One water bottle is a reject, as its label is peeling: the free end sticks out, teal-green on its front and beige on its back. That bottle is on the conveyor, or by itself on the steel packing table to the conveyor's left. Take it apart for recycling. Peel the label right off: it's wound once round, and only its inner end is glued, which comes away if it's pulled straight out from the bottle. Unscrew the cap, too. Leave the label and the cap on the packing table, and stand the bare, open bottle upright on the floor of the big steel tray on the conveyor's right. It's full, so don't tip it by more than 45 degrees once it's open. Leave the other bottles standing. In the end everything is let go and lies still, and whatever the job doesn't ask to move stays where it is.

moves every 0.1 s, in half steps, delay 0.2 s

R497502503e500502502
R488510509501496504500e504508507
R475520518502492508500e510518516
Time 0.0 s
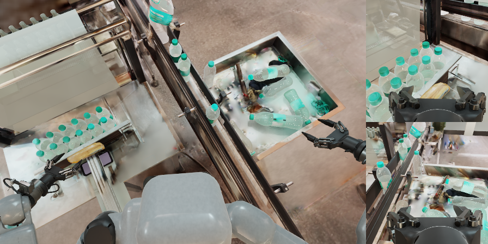C570 R620705315456561566581496558090e616686187 L374739295528556578594502465090e382707156

R461530529503486512500e516528527
R445536539503482514500e518536537
R430540546503480516500e523540546
R413538552506476517500e523542556
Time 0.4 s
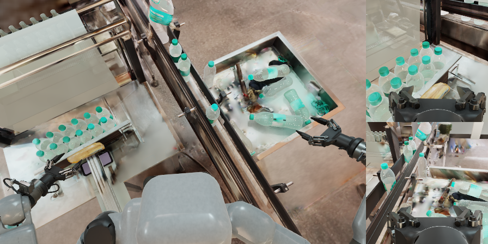C570 R614710319449558564578499563090e618690190 L374739295528556578594502465090e382707156

R400536555506472517500e525540566
R387534556506468517500e525536576
R379528556505466515500e523530585
R374522553505466511500e522520591
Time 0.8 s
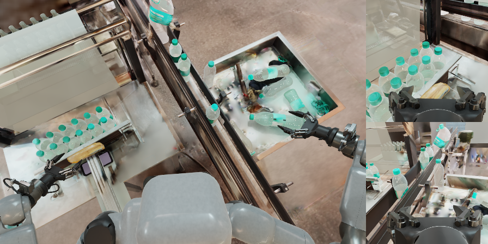C570 R600717327435550557568505573090e621697199 L374739295528556578594502465090e382707156

R371514547506464509500e519508594
R371510539505464505500e516496597
R378508531504466501500e513484593
R386504523504466499500e508472590
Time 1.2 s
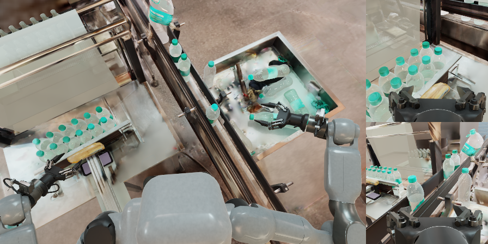C570 R572723338418541539546507589090e626701218 L374739295528556578594502465090e382707156

R399504516503468495500e505460585
R416502511504472491500e501450576
R434502507503478487500e497442562
R449510503501482485500e495438552
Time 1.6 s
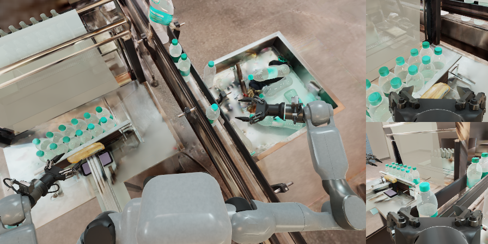C570 R551724342411541521525505597090e627695235 L374739295528556578594502465090e382707156

R463512500501484485500e493432543
R482502500505488485500e491424533
R497494503504492483500e490426521
R507496503503494485500e489436513
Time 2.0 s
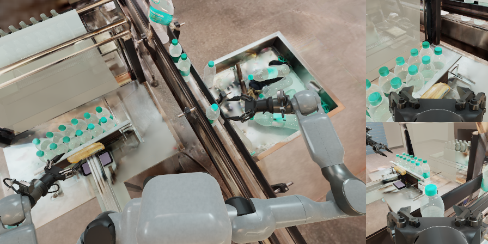C570 R542727342413548511513502599090e626684244 L374739295528556578594502465090e382707156

R513498503503496487500e490442508
R519502502503500487500e490450500
R519498502502500489500e491458496
R514496499502500491500e493470497
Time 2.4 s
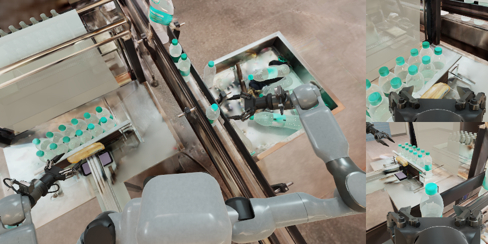C570 R544726342418556509510499600090e624672247 L374739295528556578594502465090e382707156

R510498500e495482497
Re498492498
hold
hold
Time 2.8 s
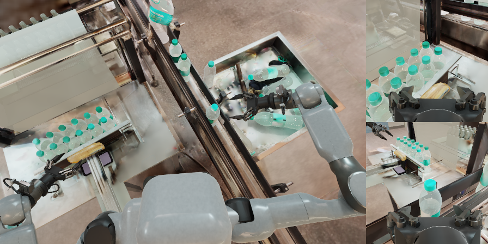C570 R546726343420560510510497599090e623667246 L374739295528556578594502465090e382707156

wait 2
R482512502
R466526502
R449542499
R440548499
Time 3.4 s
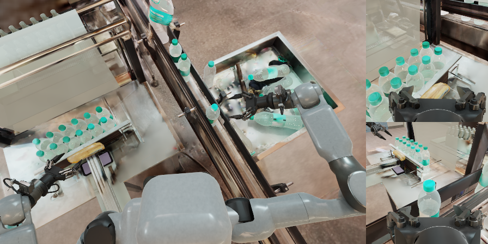C570 R544727343420560511510496599090e623666247 L374739295528556578594502465090e382707156

R442548497
R448542495
R456534497
R465530498
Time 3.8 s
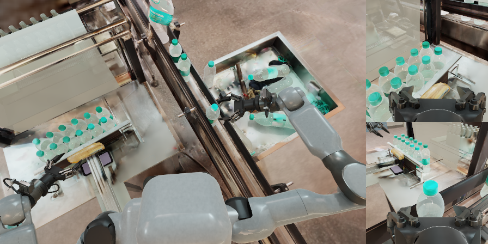C570 R533735344420559511511496599090e621664252 L374739295528556578594502465090e382707156

R481518498498498500460
R493508497498498500460
R500502500500500500470
R500502500500500500489
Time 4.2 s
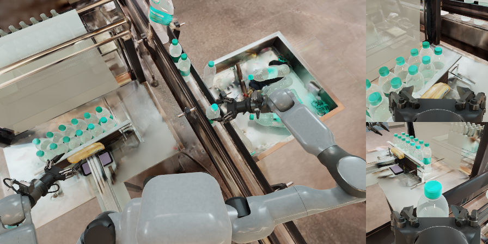C570 R528739344420559510510497599071e620662256 L374739295528556578594502465090e382707156

R500502500500500500490
R500502500500500500490
R500502500500500500490
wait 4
R502474500
R502448500
R497408503
R493384506
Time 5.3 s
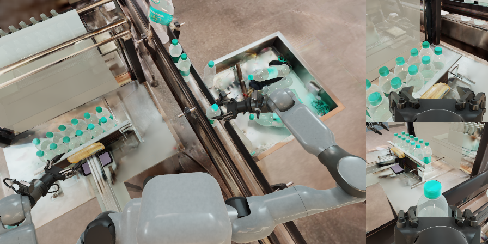C570 R528738343421560509510498600060e620662255 L374739295528556578594502465090e382707156

R494372508
R495368507
R491370504
R486372501
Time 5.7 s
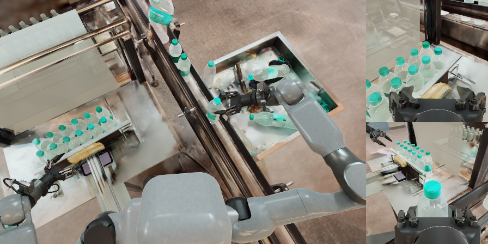C570 R528720343420560508510499600060e619658252 L374739295528556578594502465090e382707156

R447406483504502501490
R409440469
R383472446502498500490
R379488445502500500490
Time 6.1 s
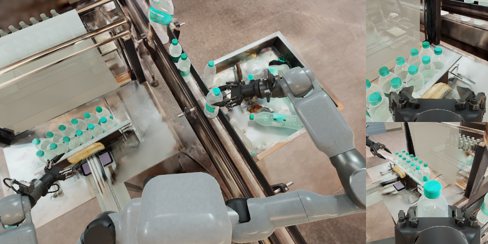C570 R522701343421560511513498599060e617651249 L374739295528556578594502465090e382707156

R379494443
R378496441502498500490
R379502443502500500490
R380508441
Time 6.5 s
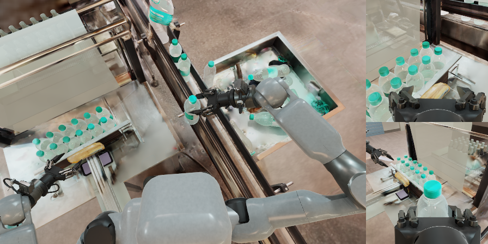C570 R499700334421560513515498599060e614646250 L374739295528556578594502465090e382707156

R385520442500498500490
R385528446500500500490
R392548446e433444548
R396560447
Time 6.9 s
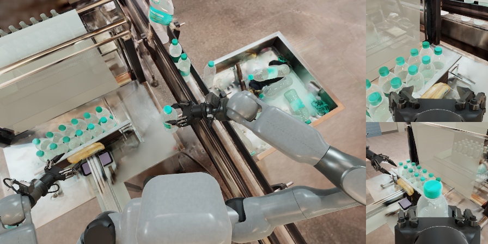C570 R476703324421559515517498598060e606638255 L374739295528556578594502465090e382707156

R409578453499498496490
R414584456
R419592459
R421594458
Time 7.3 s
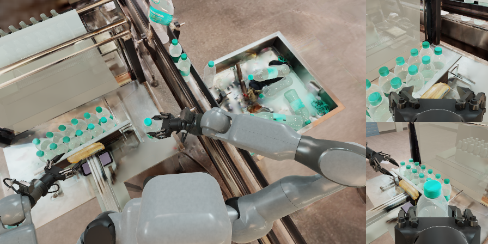C570 R456715317421559517519497598060e592630267 L374739295528556578594502465090e382707156

R425598459
R427598459498498498490
R443600466
R452600468
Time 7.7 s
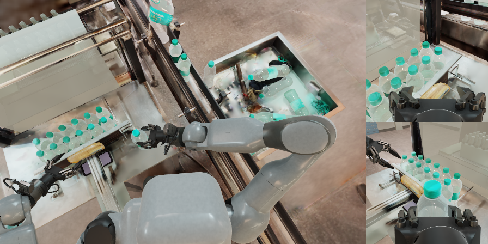C570 R442733312421559518519497598060e574630285 L374739295528556578594502465090e382707156

R469598480
R480596486
R490594492e468582560
R495590495e484590557
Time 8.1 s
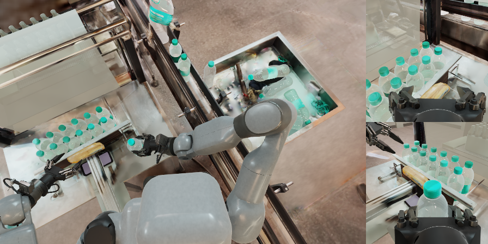C570 R434753307421560517519497598060e558639300 L374739295528556578594502465090e382707156

R495572497
R496556499
R495528497e502538516
R496508499e510522508
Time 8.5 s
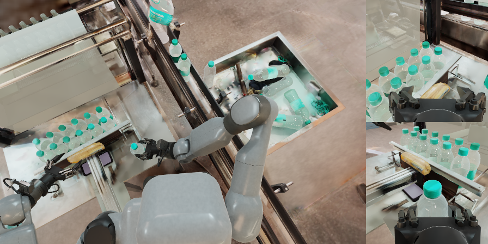C570 R434769307422560516518497598060e553652309 L374739295528556578594502465090e382707156

R492490502
R495490503
R494490501
R494490501
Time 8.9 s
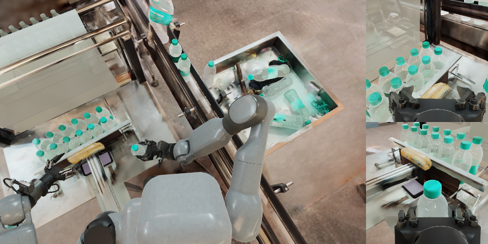C570 R434772306422561516518498598060e553657311 L374739295528556578594502465090e382707156

R494492501
R496494501
R498496500
hold
hold
